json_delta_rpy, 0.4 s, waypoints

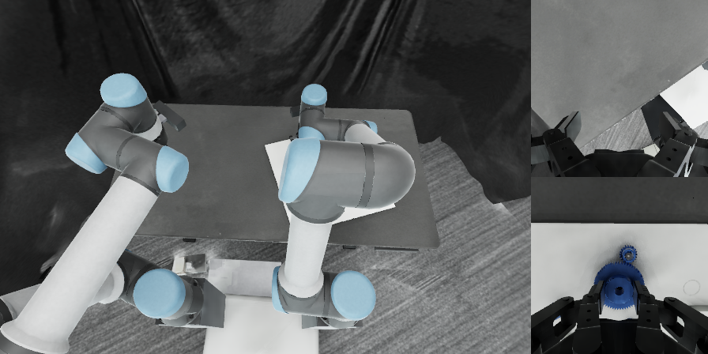R 552 -171 47, 0 0 -100, 28 -96 0, 31. L 332 252 310, 1 1 -100, -65 -76 -1, 85. Camera -92 -42 1046, 46 2 -89, 1 -100 -2

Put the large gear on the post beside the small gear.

{"right": {"position": {"x": 0.1, "y": 0.0, "z": -4.3}, "rotation": {"roll": 0.0, "pitch": 0.1, "yaw": 0.0}, "grip": 0.00}}
